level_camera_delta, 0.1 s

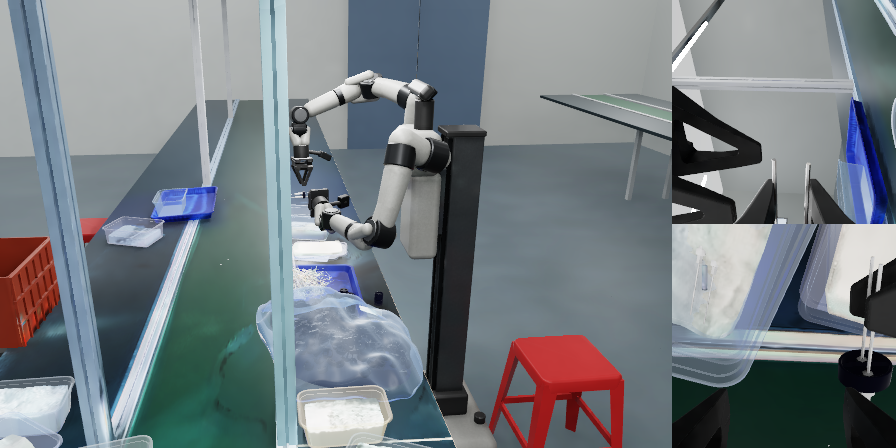R -122 601 2095, 4 99 -14, 24 -14 -96, 45. L -83 638 2055, -29 -6 96, -2 100 6, 13. Camera 833, 0 34 94, 100 0 0

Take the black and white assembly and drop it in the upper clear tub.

R502497490498498500501 L503501508501502501494
